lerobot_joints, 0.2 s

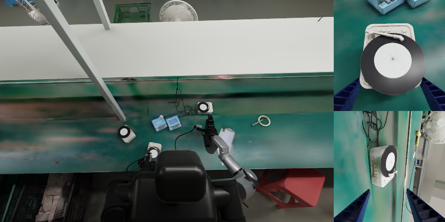R joints -16 -41 32 -89 21 33 -109, 524 -308 100, 87 0 -50, 50 0 87, 65. L joints 41 14 -29 -131 -14 35 80, 224 133 69, 71 -17 -69, -23 -97 1, 97. Camera 45 6 1254, 43 1 -90, -2 -100 -2
{"right_j1.pos": -16.4, "right_j2.pos": -41.4, "right_j3.pos": 31.5, "right_j4.pos": -89.5, "right_j5.pos": 20.9, "right_j6.pos": 32.7, "right_j7.pos": -109.1, "right_grip.pos": 63, "left_j1.pos": 41.5, "left_j2.pos": 14.0, "left_j3.pos": -28.8, "left_j4.pos": -130.9, "left_j5.pos": -13.9, "left_j6.pos": 34.7, "left_j7.pos": 80.2, "left_grip.pos": 94}

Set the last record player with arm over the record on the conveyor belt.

{"right_j1.pos": -16.4, "right_j2.pos": -41.4, "right_j3.pos": 31.5, "right_j4.pos": -89.5, "right_j5.pos": 20.9, "right_j6.pos": 32.7, "right_j7.pos": -109.1, "right_grip.pos": 63, "left_j1.pos": 37.1, "left_j2.pos": 13.8, "left_j3.pos": -27.2, "left_j4.pos": -132.7, "left_j5.pos": -12.1, "left_j6.pos": 40.6, "left_j7.pos": 80.4, "left_grip.pos": 54}
